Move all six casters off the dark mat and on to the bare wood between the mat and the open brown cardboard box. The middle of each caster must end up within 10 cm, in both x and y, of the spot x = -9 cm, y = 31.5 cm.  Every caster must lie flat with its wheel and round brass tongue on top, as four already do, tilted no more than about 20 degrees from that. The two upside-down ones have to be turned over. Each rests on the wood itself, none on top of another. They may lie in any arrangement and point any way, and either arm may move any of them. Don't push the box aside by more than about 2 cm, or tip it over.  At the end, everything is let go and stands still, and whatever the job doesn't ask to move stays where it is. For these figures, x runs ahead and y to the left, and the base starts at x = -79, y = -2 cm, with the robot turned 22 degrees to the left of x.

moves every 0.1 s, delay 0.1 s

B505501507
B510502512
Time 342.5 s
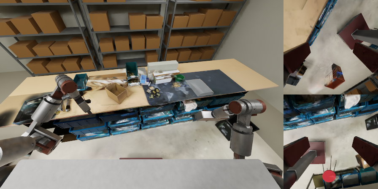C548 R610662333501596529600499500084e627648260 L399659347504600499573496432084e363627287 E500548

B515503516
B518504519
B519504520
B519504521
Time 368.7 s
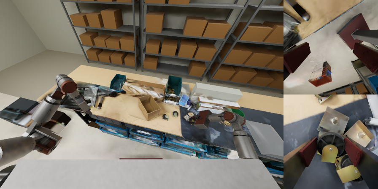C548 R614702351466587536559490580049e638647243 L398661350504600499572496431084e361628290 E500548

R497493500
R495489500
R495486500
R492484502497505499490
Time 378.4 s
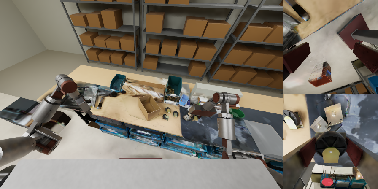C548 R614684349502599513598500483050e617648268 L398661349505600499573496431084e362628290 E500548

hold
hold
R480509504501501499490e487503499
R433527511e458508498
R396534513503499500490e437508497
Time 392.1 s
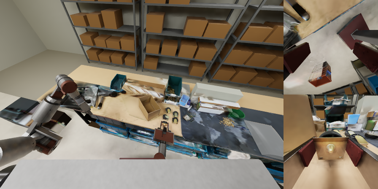C548 R552698344525509596597500475051e593657226 L398661350505600499572496431084e362628290 E500548

R499502500
R500502500
R500502500
R500501500500501500517
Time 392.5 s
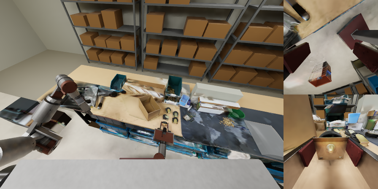C548 R552699343525509596597500475051e592657226 L398661350505600499572496431084e362628290 E500548

R500500500500501500517
R500499500500500500511
hold
hold
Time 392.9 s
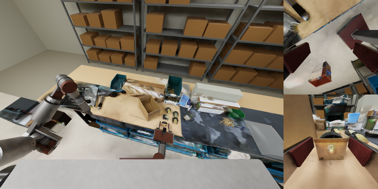C548 R552699343525509596597500474067e592657225 L398661350505600499572496431084e362628290 E500548

hold
R500501500492500502500
R500502500484500504500
R500501500482500506500
R501502499482500506500
R500502500482500506500
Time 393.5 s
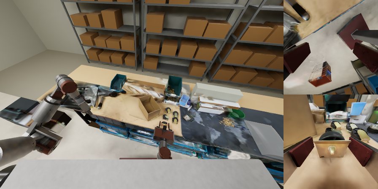C548 R552700344524535591597499475067e591656220 L398661349505600499572496431084e362628290 E500548

R500502500481500506500
R500501500482500506500
R500501500482500506500
R500501500482500505500
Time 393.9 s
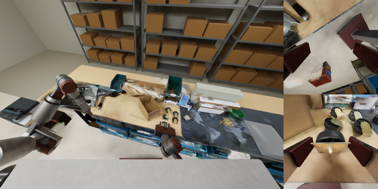C548 R552701343520561577597499476067e588656221 L398661349505600499572496431084e362628290 E500548

R500501500482501505500
R499500500482501505500
R499499500482500505500
R499499501482500505500
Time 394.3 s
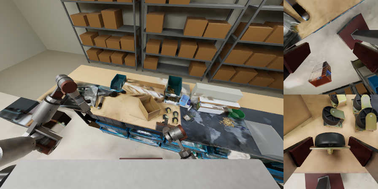C548 R552702343516581557597498476067e583656232 L398661349505600499572496431084e362628290 E500548

R499500501482500505500
R499499501482500505500
R499499500483500505500
R499499500483500505500e498493542
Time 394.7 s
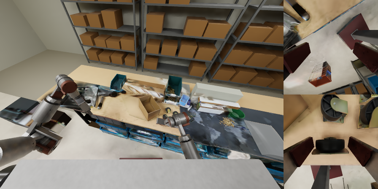C548 R552701343509594533597499476067e579653247 L398661349505600499572496431084e362628290 E500548

R499499501482500505500e501491544
R500498502482500504500
R500498501482500505500
R500498502482500505500
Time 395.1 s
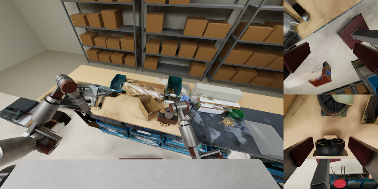C548 R552701342502600505597499476067e578649264 L398661349505600499572496431084e362628290 E500548

R500498501482500505500
R499498501491499503500e505491524
R499498502e506498508
hold
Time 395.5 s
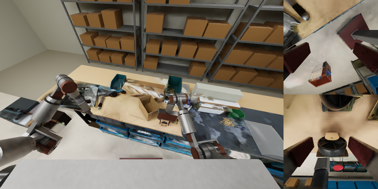C548 R551701342497599490597500478067e577645275 L398661349505600499572496431084e362628290 E500548

hold
hold
R502501498
R502502496
R501501498500500500460
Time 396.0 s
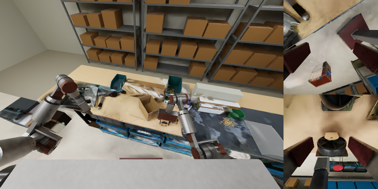C548 R552701341498599490597500477067e578645275 L398661349505600499572496431084e362628290 E500548

R501500500499500500460
R500500500500500500460
R500500500500500500460
R500500500500500500460
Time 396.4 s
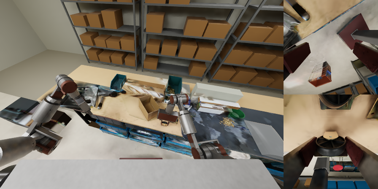C548 R552701341498599489597500477051e578646273 L398661349505600499572496431084e362628290 E500548

R500497501508500498490
R500495501516500496490
R500498499517500496490
R500500499518500496490e513515467
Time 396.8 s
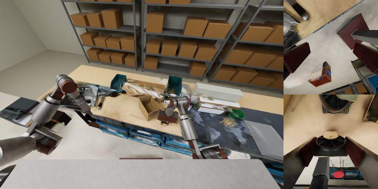C548 R552700342502600508597500477051e580649265 L398661349505600499572496431084e362628290 E500548

R501502499517500495490e516513467
R501502500517499495490
R500501500518500496490
R501502500518500496490
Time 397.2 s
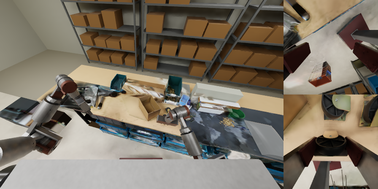C548 R552700343508594534597500477051e585654250 L398661349505600499572496431084e362628290 E500548

R501503500518500495490
R501503499517500495490
R500502500517499496490
R501503501518499496490
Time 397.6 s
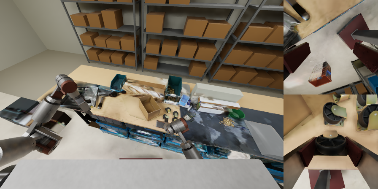C548 R552701343514580558597500477051e590657236 L398661349505600499572496431084e362628290 E500548

R501504500517500495490
R500504499517500495490
R500503500518499495490
R500504500518499495490
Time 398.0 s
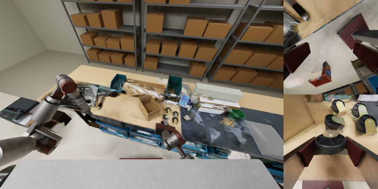C548 R552701344519560578597501476051e594657226 L398661349505600499572496431084e362628290 E500548

R501504500518500495490
R500507500517499494490
R499504500510499496514
R499500500502499498513
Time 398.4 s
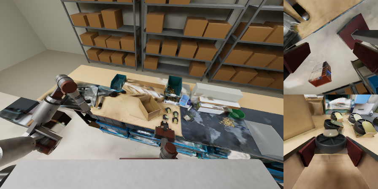C548 R553705344522540589597499477054e596657222 L398661349505600499572496431084e362628290 E500548

R500499500500500500509
hold
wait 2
R500496499
R500494498
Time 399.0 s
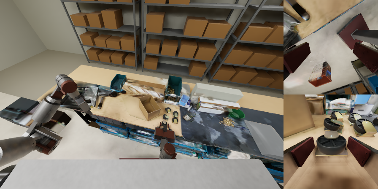C548 R552703344521540589597499477064e596657222 L398661349505600499572496431084e362628290 E500548

R499491496
R499488494
R500486494494499498500
R502485494489498496500
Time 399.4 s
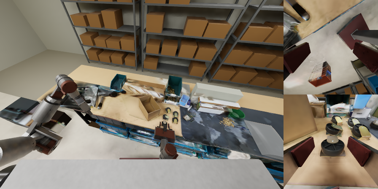C548 R552699342521543588598496478064e595657221 L398661349505600499572496431084e362628290 E500548

R505487497486497497500
R507490501483496496500
R508490504482496496500
R508491504483496496500
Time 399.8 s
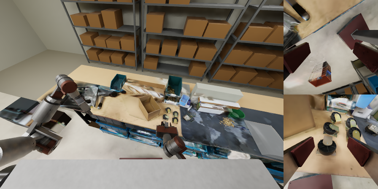C548 R555694341521562576598484487064e595657224 L398661349505600499572496431084e362628290 E500548

R509490505484495497500
R509489504483494497500
R509489504483494498500
R509489504483494498500
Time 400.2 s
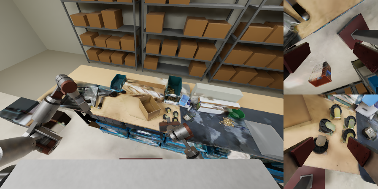C548 R559690343518579559597477501064e593657237 L398661349505600499572496431084e362628290 E500548

R509490504483493498500
R509489505483493499500
R509489505484493499500
R510489505484492499500
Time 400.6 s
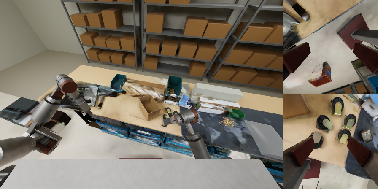C548 R563685344515591539596477518064e592654254 L398661350505600499572496431084e362628290 E500548

R510490504483492500500
R510489506484492501500
R510489506484492501500
R511490505484492502500
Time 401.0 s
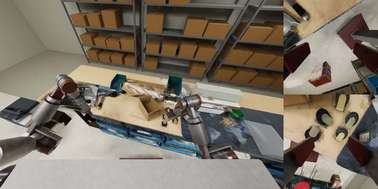C548 R567682345511598516592484535064e592648271 L398661350505600499572496431084e362628290 E500548

R510490505484491503500
R511490505484491503500
R507493503491495501500
R502497502
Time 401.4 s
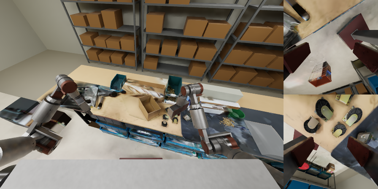C548 R571678347507600497588495548064e594643284 L398661349505600499572496431084e362628290 E500548

hold
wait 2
R505504504e507499502
R520515515499496500500e526495509
R540527525497493499500e547489516
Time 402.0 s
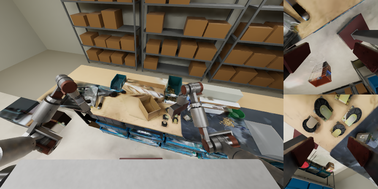C548 R574681349507600496586496550064e600640287 L398661350505600499572496431084e362628290 E500548

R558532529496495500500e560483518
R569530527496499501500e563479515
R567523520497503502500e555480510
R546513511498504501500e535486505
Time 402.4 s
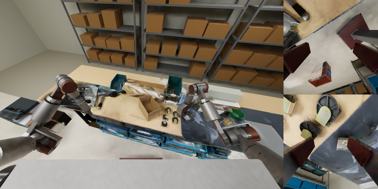C548 R599694360505599491585501553064e620635292 L398661350505600499572496431084e362628290 E500548

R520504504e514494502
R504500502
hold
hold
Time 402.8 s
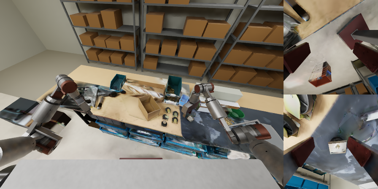C548 R605695361505599489586501551064e628632292 L398661350505600499572496431084e362628290 E500548

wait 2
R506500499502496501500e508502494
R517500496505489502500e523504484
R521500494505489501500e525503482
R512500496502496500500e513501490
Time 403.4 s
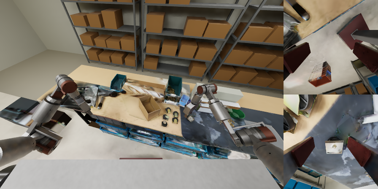C548 R610695360504600495579500561064e632633289 L398661350505600499572496431084e362628290 E500548

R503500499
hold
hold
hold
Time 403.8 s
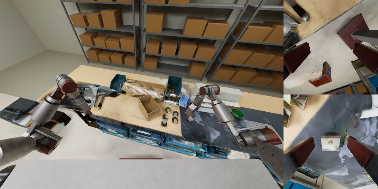C548 R611695360504600495579499561064e634633288 L398661350505600499572496431084e362628290 E500548

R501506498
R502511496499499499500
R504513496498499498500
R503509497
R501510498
